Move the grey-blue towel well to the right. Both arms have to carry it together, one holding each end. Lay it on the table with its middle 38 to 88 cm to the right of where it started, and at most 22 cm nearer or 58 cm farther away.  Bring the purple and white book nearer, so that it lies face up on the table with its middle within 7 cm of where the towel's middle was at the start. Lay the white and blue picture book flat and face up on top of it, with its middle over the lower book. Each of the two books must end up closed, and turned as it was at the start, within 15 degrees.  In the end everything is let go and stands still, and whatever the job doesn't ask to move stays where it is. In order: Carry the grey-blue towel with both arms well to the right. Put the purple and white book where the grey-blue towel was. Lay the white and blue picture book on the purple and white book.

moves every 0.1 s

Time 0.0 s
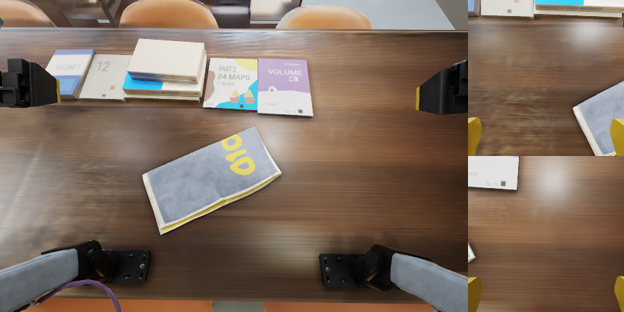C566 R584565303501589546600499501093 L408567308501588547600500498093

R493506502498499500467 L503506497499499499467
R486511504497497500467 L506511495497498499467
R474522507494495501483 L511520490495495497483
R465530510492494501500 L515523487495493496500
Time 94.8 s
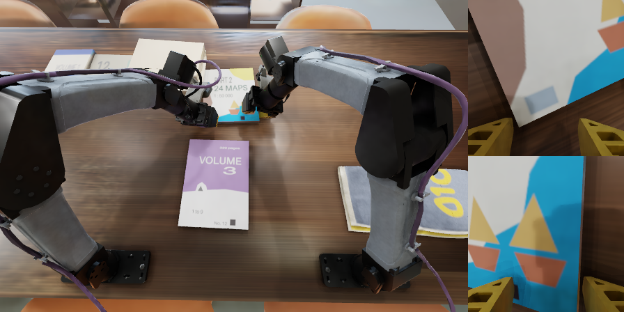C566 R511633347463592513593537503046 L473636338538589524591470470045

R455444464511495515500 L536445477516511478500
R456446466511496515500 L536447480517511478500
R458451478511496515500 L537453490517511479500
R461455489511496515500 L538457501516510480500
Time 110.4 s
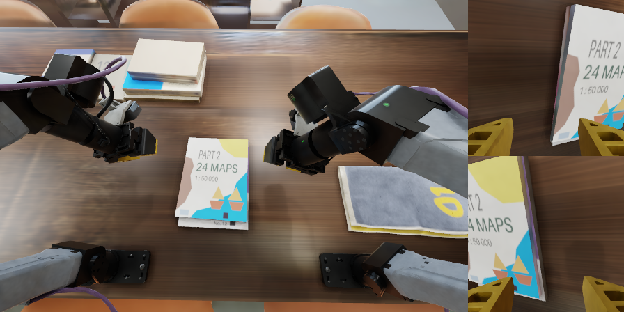C566 R522607295468594512593534487046 L442611300535593511593464504045

done
